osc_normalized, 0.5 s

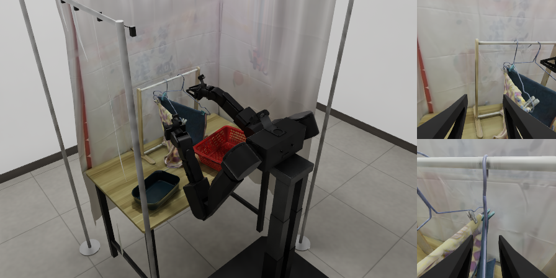R 861 -129 367, 92 37 -9, 37 -93 -1, 31. L 612 204 395, 97 -21 9, -21 -98 1, 44. Base. Camera -668 1066 1343, 62 -54 -56, -66 -75 0

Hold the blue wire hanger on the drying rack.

[0.168, 0.075, -0.021, 0.001, 0.021, 0.000, 0.36, 0.000, 0.000, 0.000, 0.000, 0.000, 0.000, 0.11, 0.000, 0.000, 0.000]
